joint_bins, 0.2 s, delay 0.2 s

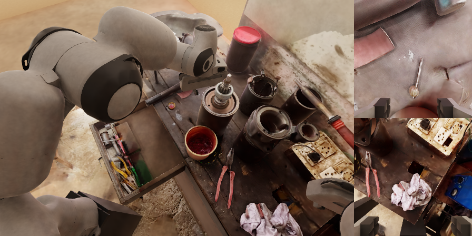R joints -1 -37 0 -158 0 120 44, 328 -306 314, -2 0 -100, 1 -100 0, 78. L joints -9 46 -4 -89 -11 129 0, 659 135 78, -13 -17 -98, 65 -76 4, 50. Camera 149 3 770, 43 22 -88, 47 -88 1

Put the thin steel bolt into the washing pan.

128 128 128 128 128 128 128 255 128 128 128 128 128 128 128 169
